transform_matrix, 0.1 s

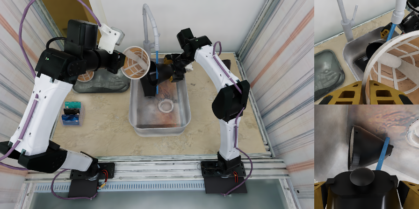R 437 -61 204, 17 51 -85, -91 -25 -34, 76. L 328 127 410, 67 -42 -61, -52 -85 2, 2. Camera -119 0 849, 49 0 -87, -1 -100 -1
right matrix: 0.385 -0.907 0.172 0.437 -0.824 -0.254 0.506 -0.061 -0.415 -0.337 -0.845 0.204; gripper: 0.076
left matrix: 0.529 -0.519 0.671 0.328 -0.301 -0.854 -0.423 0.127 0.793 0.022 -0.609 0.410; gripper: 0.002

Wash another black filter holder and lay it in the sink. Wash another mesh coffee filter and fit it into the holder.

right matrix: 0.394 -0.896 0.206 0.444 -0.802 -0.224 0.554 -0.053 -0.450 -0.384 -0.806 0.219; gripper: 0.035
left matrix: 0.625 -0.529 0.573 0.323 -0.352 -0.847 -0.398 0.127 0.696 0.047 -0.716 0.275; gripper: 0.000
